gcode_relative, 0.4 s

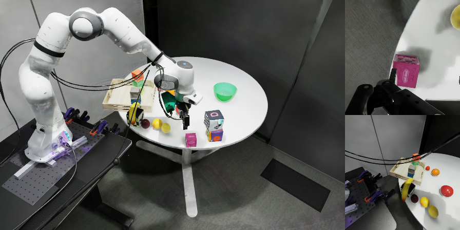R 361 -520 126, 0 -2 -100, 78 63 -1, 86. Camera -551 -917 1039, 68 34 -65, 46 -89 1

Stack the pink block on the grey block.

G91 G1 X-5.4 Y-17.0 Z-8.2 A0.3 B0.0 C-2.7 S86.0
